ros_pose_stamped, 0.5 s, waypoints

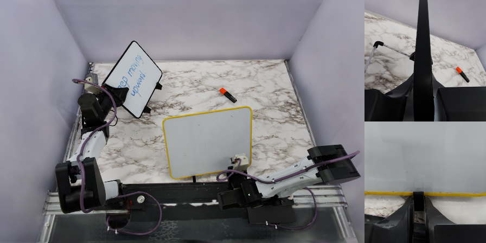R 101 -161 29, 83 13 -54, 17 -99 1, 12. L 395 277 234, 95 -30 -6, -20 -76 61, 13. Camera -175 50 956, 50 -1 -87, -2 -100 0
right_pose: {position: {x: 0.1007, y: -0.1606, z: 0.0285}, orientation: {x: -0.873, y: -0.076, z: -0.481, w: 0.035}}
right_gripper: {position: 0.0124}
left_pose: {position: {x: 0.3954, y: 0.2773, z: 0.2336}, orientation: {x: 0.717, y: 0.130, z: 0.607, w: 0.318}}
left_gripper: {position: 0.0129}

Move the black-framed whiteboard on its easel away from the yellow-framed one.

right_pose: {position: {x: 0.1056, y: -0.1572, z: 0.0406}, orientation: {x: -0.873, y: -0.076, z: -0.481, w: 0.035}}
right_gripper: {position: 0.0000}
left_pose: {position: {x: 0.3560, y: 0.2076, z: 0.3765}, orientation: {x: 0.709, y: 0.088, z: 0.602, w: 0.356}}
left_gripper: {position: 0.0000}
